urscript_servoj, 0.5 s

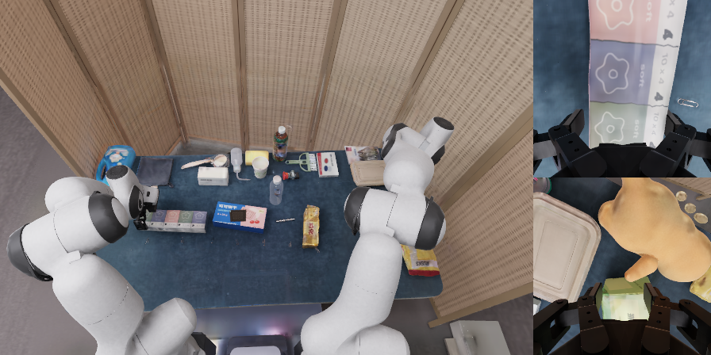R joints -9 37 -25 -88 21 117 -24, 602 -571 155, -3 9 -100, -88 -47 -1, 48. L joints 40 25 -16 -131 15 154 54, 489 445 34, -1 0 -100, -100 -4 1, 85. Camera -89 -22 1199, 56 -2 -83, 0 -100 2
servoj([-0.1597, 0.6494, -0.4296, -1.5440, 0.3606, 2.0468, -0.4165]) # right
rq_move(112) # right
servoj([0.6943, 0.4323, -0.2795, -2.2859, 0.2677, 2.6813, 0.9346]) # left
rq_move(0) # left

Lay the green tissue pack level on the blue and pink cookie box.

servoj([-0.1638, 0.6995, -0.4191, -1.5149, 0.3717, 2.0075, -0.4576]) # right
rq_move(111) # right
servoj([0.7516, 0.2666, -0.3582, -2.3047, 0.1676, 2.5443, 1.0029]) # left
